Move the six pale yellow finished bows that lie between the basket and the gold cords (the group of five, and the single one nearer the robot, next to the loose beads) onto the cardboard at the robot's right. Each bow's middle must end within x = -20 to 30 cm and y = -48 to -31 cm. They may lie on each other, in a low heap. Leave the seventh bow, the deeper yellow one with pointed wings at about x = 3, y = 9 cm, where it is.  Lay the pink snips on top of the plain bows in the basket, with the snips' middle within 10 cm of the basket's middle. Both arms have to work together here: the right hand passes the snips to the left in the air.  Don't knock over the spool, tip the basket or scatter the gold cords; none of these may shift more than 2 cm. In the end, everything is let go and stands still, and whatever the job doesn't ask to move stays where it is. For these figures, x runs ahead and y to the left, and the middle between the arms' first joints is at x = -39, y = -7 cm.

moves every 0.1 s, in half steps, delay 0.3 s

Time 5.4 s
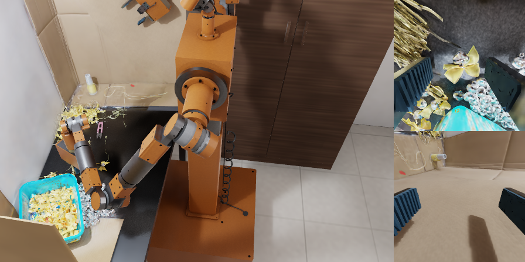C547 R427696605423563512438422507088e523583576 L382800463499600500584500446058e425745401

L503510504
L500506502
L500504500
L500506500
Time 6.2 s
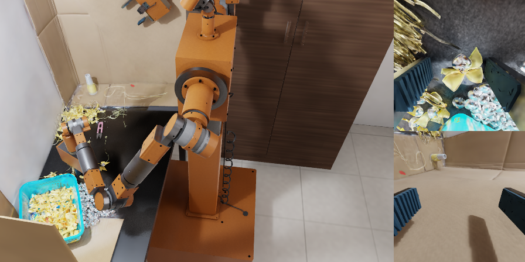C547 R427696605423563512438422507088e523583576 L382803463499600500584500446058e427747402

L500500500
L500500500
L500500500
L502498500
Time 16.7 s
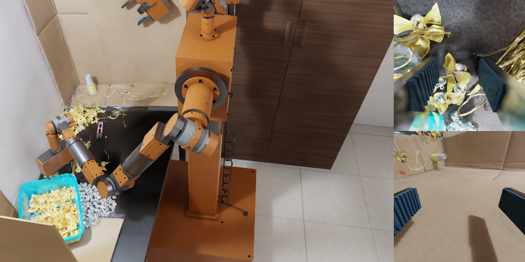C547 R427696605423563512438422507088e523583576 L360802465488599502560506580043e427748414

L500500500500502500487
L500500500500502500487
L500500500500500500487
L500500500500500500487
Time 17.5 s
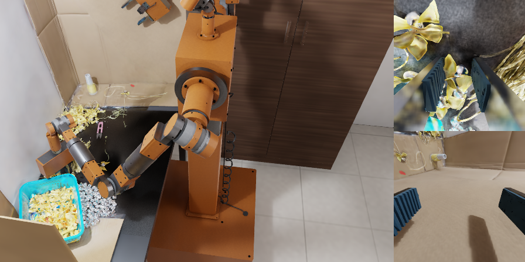C547 R427696605423563512438422507088e523583576 L360802465488599502561506579028e427748415

L511430523502502502500
L520418540504504501500
L520424546512514502500
L518434546519524505500
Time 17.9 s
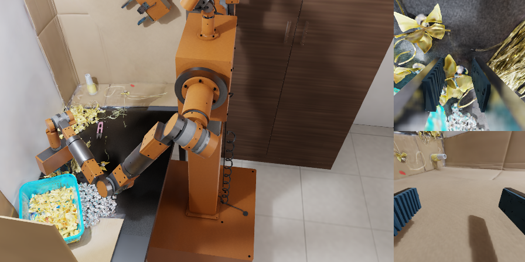C547 R427696605423563512438422507088e523583576 L363792467488599502561506579028e426746416

L518438542519526507500
L518438542519526507500
L518440540519526507500
L517444536519524505500
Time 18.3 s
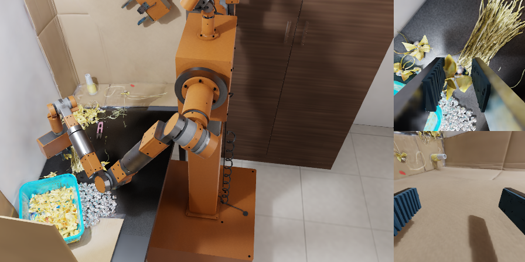C547 R427696605423563512438422507088e523583576 L367779477486598515572500569028e425745417

L509468521510514503500
L501492504
hold
hold
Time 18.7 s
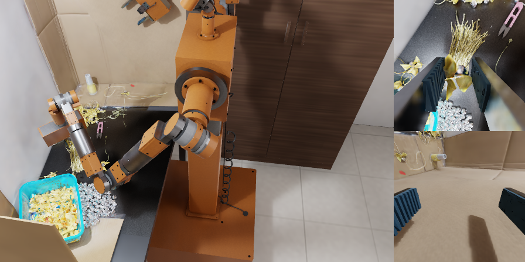C547 R427696605423563512438422507088e523583576 L371768484486595529583495556028e424744417

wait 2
L501502510e501500504
L507514537504506499500e504504514
L514526571508514499500e508506527
L524538604512520500500e513508539
L536548632516526500500e517510550
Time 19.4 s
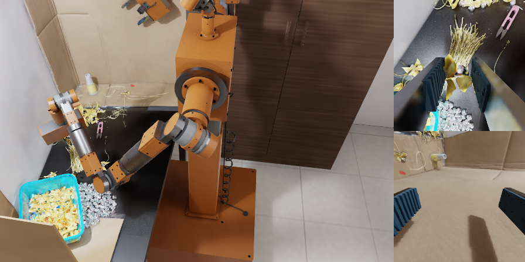C547 R427696605423563512438422507088e523583576 L370769486486594530583495555028e424744419

L551554650518528500500e520510560
L563554665520530501500e525508567
L574552673522532501500e528506571
L583548674523530503500e530504575
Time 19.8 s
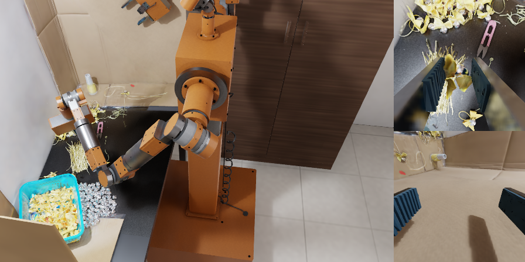C547 R427696605423563512438422507088e523583576 L377779513492590543592490539028e428746428

L590542671523528507500e534502574
L595536663523526507500e536500572
L593528649523524507500e536496570
L587520633521520509500e533494564
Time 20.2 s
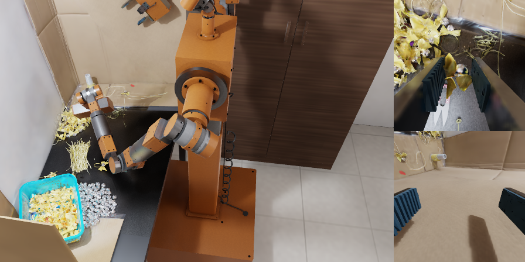C547 R427696605423563512438422507088e523583576 L395790555501580560599489512028e434747444

L581512618520518511500e532492556
L572506597517516510500e529492549
L559504577513510508500e524492539
L542502555511506507500e518494528
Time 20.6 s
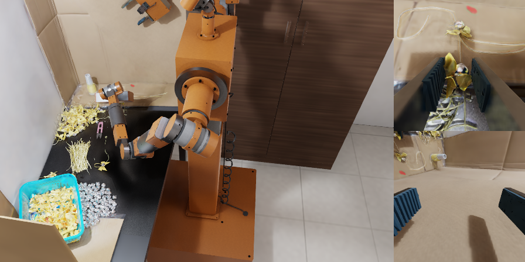C547 R427696605423563512438422507088e523583576 L411794580505570571600496498028e440746455

L524500531506504503500e510496517
L510500511e503498508
hold
hold
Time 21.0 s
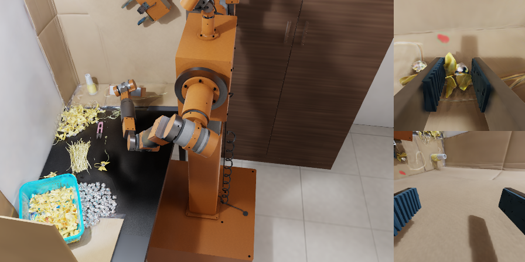C547 R427696605423563512438422507088e523583576 L421794592506564576600501491028e444745462

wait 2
L500512500
L498524498
L500518498500500500514
L502504500500500500514e517506508
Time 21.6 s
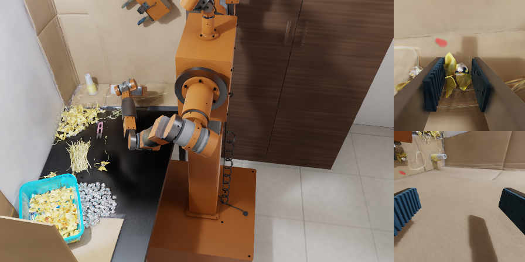C547 R427696605423563512438422507088e523583576 L421794593506564576600501491028e445745463

L500500500500500500508e515506508
hold
hold
hold
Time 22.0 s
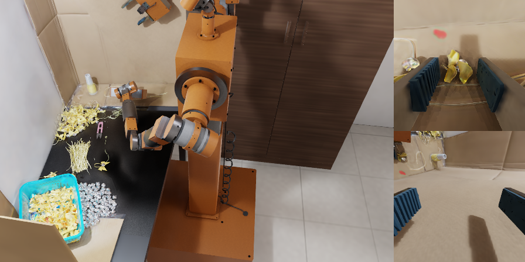C547 R427696605423563512438422507088e523583576 L420798591506565576600501492041e446746463

L494478485
L490454471498502500500
L478430459482504504500e484490498
L471416448469504508500e472464518
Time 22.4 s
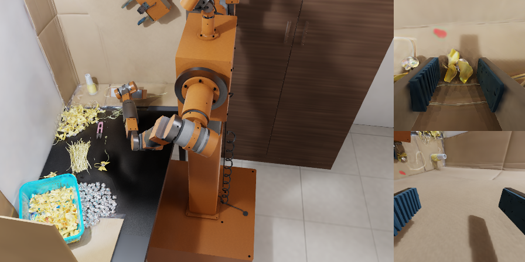C547 R427696605423563512438422507088e523583576 L421794590507565576600500491041e445745463

L471402451469506508500
L469404450467506509500
L469408452467506511500
L472408455471506510500
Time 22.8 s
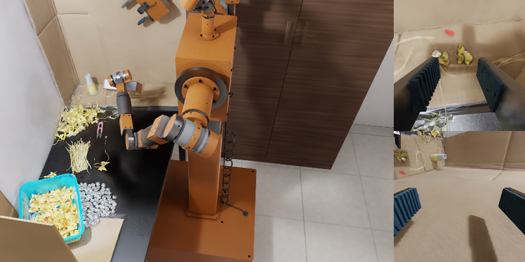C547 R427696605423563512438422507088e523583576 L416780580506578562599502487041e440739463

L483446476485502506500e485454520
L494482497e501490510
hold
hold
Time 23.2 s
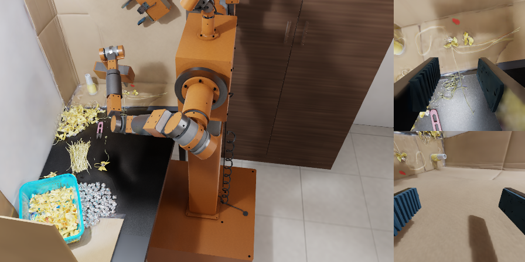C547 R427696605423563512438422507088e523583576 L410763572502589546598506484041e432726468

hold
L485512480498498498500e495506491
L445542423490494497500e482524458
L398578346480486499500e468544416
L370600276471480498500e461558376
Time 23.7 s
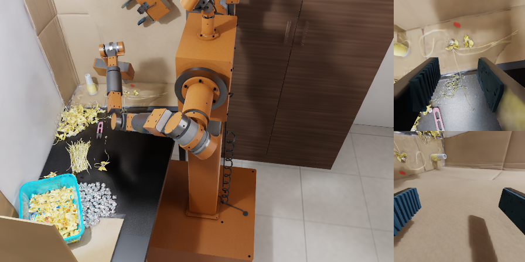C547 R427696605423563512438422507088e523583576 L411763571503589545598505483041e431727465

L365606222465478497500e463562350
L377594192464476499500e473554334
L400570187464476499500e485544332
L430546211465478499500e495528349
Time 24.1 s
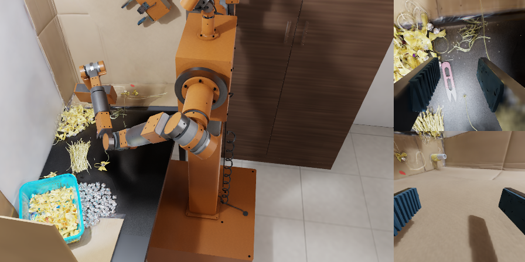C547 R427696605423563512438422507088e523583576 L386783527501597526600501495041e425735444

L456524272473482498500e502516381
L479510362484490498500e502506427
L493502448494496501500e502502471
L499500490
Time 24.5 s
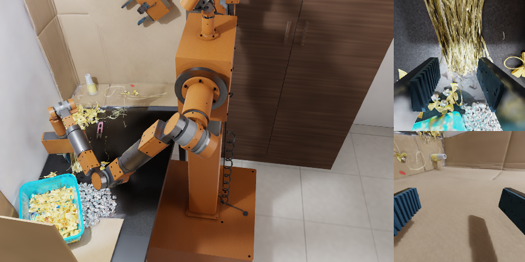C547 R427696605423563512438422507088e523583576 L369793466499600502599501512041e423743416

hold
hold
hold
L500512502500508500500
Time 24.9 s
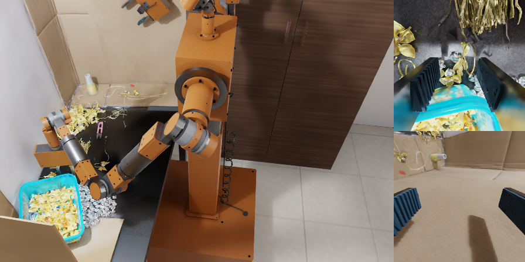C547 R427696605423563512438422507088e523583576 L368793460499600499599501513041e423743409

L503524504500514500500
L502524502500512500500
L502522500500508498500
L500522500
L500524500
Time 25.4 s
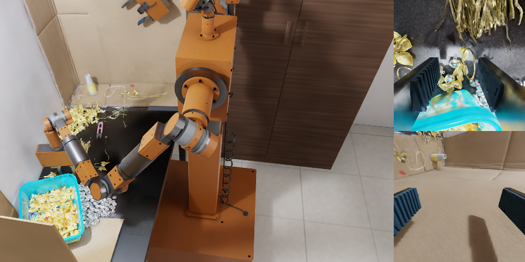C547 R427696605423563512438422507088e523583576 L369796462499600500600501505041e423744409

L502524500
L502522500
L500514500500500500494
L500504500500500500494
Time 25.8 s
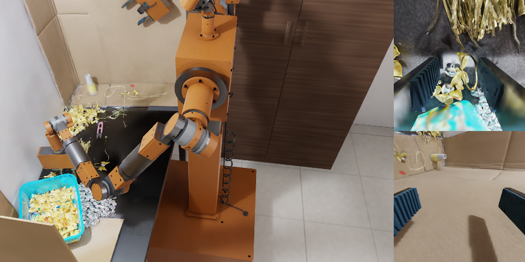C547 R427696605423563512438422507088e523583576 L369801462500600500600500504041e424745409

L500500500500500500487
L500500500500500500487
L500500500500500500487
L500500500500500500487
